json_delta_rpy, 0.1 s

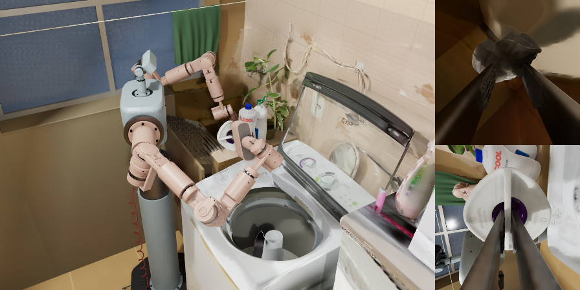R 374 -219 719, -9 89 -44, 15 -42 -89, 7. L 534 290 316, 32 27 -91, 90 -38 21, 38. Camera 115 -1554 1603, 11 82 -56, 99 -14 0

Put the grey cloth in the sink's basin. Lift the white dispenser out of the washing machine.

{"right": {"position": {"x": -6.9, "y": 5.4, "z": 0.8}, "rotation": {"roll": 1.1, "pitch": 0.2, "yaw": 0.1}, "grip": 0.00}, "left": {"position": {"x": 3.3, "y": 2.7, "z": -26.6}, "rotation": {"roll": -2.3, "pitch": 1.4, "yaw": 3.0}, "grip": 0.00}}
